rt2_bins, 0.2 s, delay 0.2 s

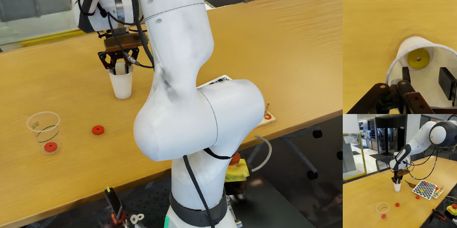R 640 -91 90, 0 0 -100, 14 99 0, 41. Camera -465 319 832, 69 -38 -62, -49 -87 -1

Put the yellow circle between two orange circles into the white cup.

0 116 119 143 128 128 128 134
